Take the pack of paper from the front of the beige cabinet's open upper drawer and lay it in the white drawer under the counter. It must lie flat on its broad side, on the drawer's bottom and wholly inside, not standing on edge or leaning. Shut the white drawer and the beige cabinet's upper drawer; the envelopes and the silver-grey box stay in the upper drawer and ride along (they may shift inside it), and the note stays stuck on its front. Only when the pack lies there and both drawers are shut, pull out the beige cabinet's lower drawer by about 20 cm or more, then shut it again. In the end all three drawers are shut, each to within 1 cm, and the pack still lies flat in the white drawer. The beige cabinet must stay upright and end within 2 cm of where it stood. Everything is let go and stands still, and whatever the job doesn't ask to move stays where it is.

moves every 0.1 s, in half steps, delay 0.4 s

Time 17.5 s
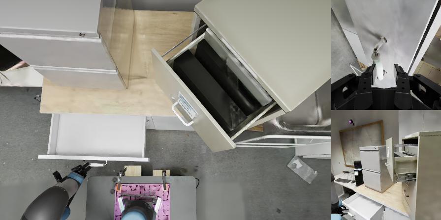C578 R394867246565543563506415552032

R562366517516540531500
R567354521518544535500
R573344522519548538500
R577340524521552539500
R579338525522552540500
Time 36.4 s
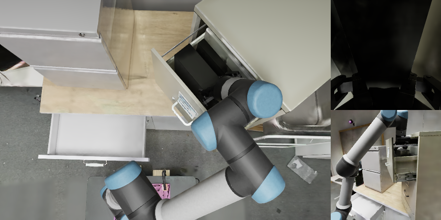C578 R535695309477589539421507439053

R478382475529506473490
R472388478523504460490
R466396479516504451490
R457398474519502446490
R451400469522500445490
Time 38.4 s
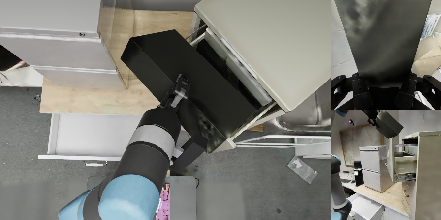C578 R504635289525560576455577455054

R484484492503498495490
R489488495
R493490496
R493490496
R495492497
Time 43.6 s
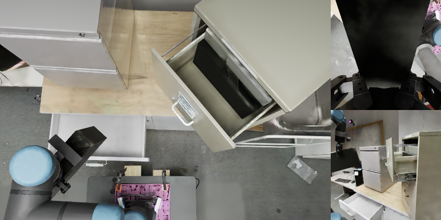C578 R418698242476596487578511438053

R444736564489376446490
R428756547487364440490
R438706532490390451490
R427724516487378445490
R424724498486374442490
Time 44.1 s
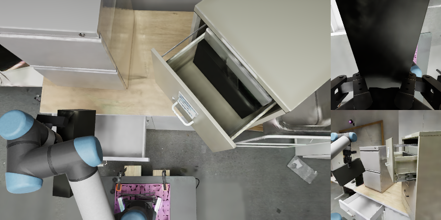C578 R416731257514597479599484494052

R420726481487370438490
R426712468489374439490
R437680461492390445490
R454632464494416456490
R471584475497444470490
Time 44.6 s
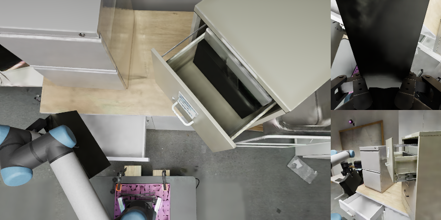C578 R405764262549587493575461553052

R483548485499468483490
R493522493499482490490
R497510498500492496490
hold
hold
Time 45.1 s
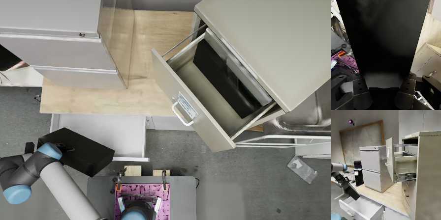C578 R397789258567572520528451583052

hold
hold
hold
hold
hold
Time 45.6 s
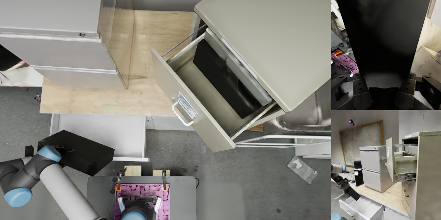C578 R396792257567570523522451584052

R499502502
R492514509502498501490
R483532520502494504490
R473552535504490505490
R463574548506488506490
R456592560507484507490
R451608568511482509490
R449618572513480510490
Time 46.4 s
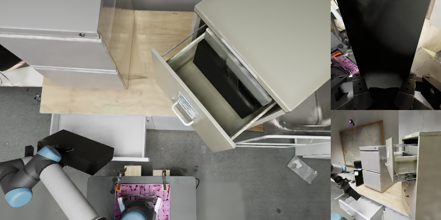C578 R395793258567570525521450584053

R450626573514478508490
R455628573515476509490
R461628567516476508490
R468622563516476508490
R475616555517478506490
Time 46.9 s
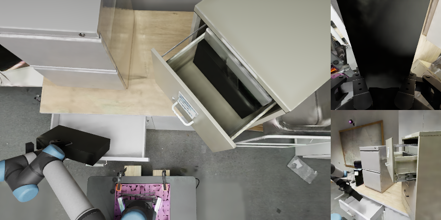C578 R388807267562571534516447583053

R483606546517480506490
R490594539516482505490
R495580530514484504490
R500566523512486503490
R503552518511488502490
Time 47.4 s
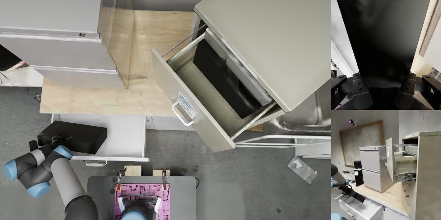C578 R382826276554570547508441580052

R503536514509492501490
R504522509506494501490
R503512507
R502506504
R502502504
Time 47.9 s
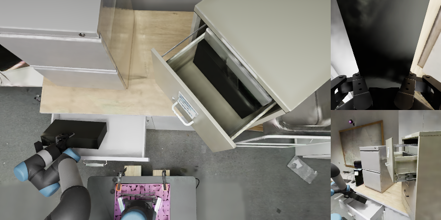C578 R381837280548568556502436576053

hold
hold
hold
hold
hold
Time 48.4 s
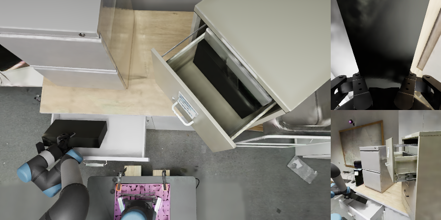C578 R381840281546567558501434575053

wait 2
R498512503
R499522506502498504490
R498534511504496505490
R499530509504496505490
R498534511505496503490
R499538513505496503490
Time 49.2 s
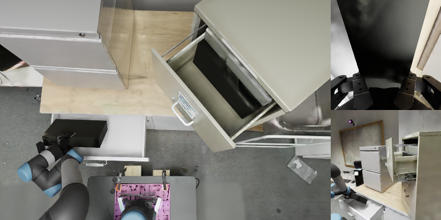C578 R382840282546567558501434575053

R498542515506498501490
R499534513
R499534516507500500490
R500534519509500501490
R499536521512500500490
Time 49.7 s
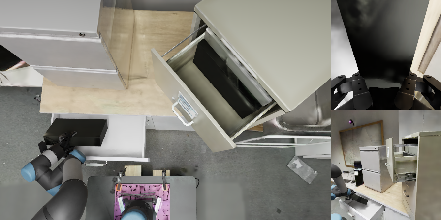C578 R381845283544566560501432573054

R498530518509500501490
R498530522512500500490
R499530525513500501490
R498532529516500501490
R499526525513500501490
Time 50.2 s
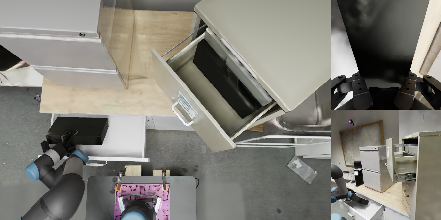C578 R382850286544564563501429571054

R498526527516500501490
R498524527516502501490
R498524527519502500490
R498524527517502499490
R498522527517502499490
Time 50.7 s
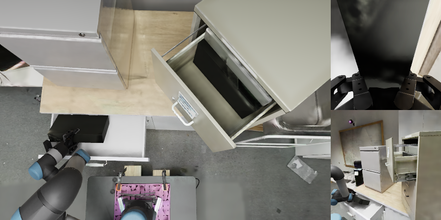C578 R382855289544560567501425566054

R499520525516504501490
R499518525516504501490
R498516522514504500490
R499514521514504500490
R497512520512504500490
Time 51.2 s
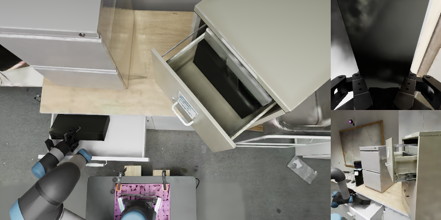C578 R382859293545554571501420560053

R498510518512502500490
R498508515509502501490
R499508513507502500490
R499508513506502501490
R500506512
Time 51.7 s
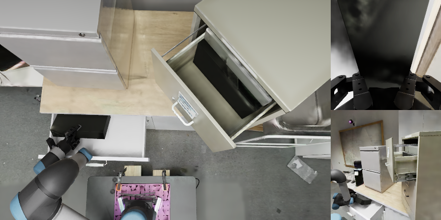C578 R382861296546548574502416554053

R498506511
R498506511504500500490
R498504511
R499504509
R499504509
